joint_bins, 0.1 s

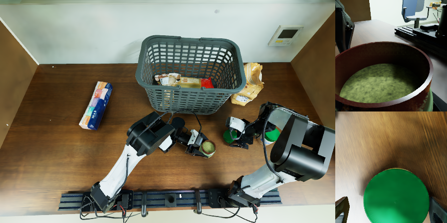R joints -26 103 55 -51 -24 -98, 260 -308 26, 7 42 -91, 95 -31 -7, 86. L joints -46 143 59 72 73 13, 196 -178 38, -47 -88 -5, -88 47 2, 63. Camera -18 27 802, 48 -2 -88, -2 -100 2

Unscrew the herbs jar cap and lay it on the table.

128 124 135 117 128 128 183 128 128 128 128 128 128 96
